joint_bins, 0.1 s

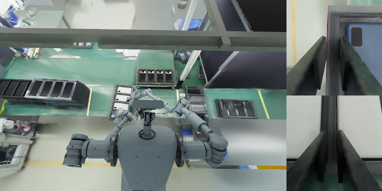R joints 3 104 27 -39 63 51 -47, 495 190 58, 6 58 -82, 99 -11 0, 11. L joints -124 -100 136 -108 43 121 -113, 305 314 59, 5 48 -87, 99 -11 -1, 16. Camera -21 24 1359, 42 0 -91, 1 -100 1

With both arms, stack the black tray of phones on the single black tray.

128 128 127 127 127 128 128 0 128 127 127 128 128 129 128 0
